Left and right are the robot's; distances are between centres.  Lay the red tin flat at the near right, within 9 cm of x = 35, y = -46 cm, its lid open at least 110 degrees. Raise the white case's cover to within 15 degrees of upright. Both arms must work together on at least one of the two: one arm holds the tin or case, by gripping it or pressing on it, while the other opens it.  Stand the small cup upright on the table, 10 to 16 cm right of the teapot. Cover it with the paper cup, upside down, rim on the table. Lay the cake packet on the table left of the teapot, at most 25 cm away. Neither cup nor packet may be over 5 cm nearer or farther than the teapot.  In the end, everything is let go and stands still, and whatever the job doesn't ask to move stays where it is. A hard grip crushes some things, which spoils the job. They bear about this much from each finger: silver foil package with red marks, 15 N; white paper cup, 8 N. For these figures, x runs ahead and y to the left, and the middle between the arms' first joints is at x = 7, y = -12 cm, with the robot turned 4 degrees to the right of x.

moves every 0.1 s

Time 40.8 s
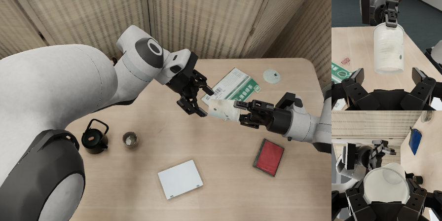C565 R547663325405503532503600499072e584562242 L532666330575554461464483408084e446566264

hold
hold
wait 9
L507506495
L513510492
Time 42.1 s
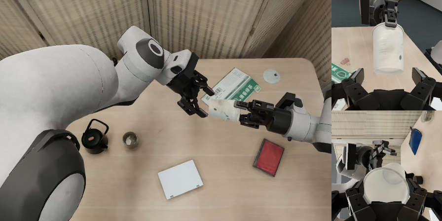C565 R548663325405503532503600499072e584562243 L533667329575553460464483408084e446566264

L516512491500500499500
L510507495
L506505497500500500489
L506505497500500500489
